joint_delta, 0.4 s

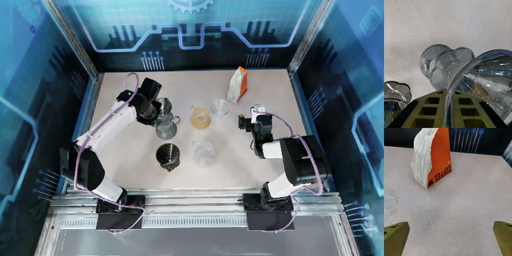R joints 6 89 21 44 9 -3, 381 -289 88, 91 -5 -41, -1 -99 11, 93. L joints -26 91 79 -57 -6 -91, 333 159 179, 37 -6 -93, 84 -41 36, 5. Camera -157 -12 941, 49 2 -87, -1 -100 -2

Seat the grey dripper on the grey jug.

L489505521503478483495
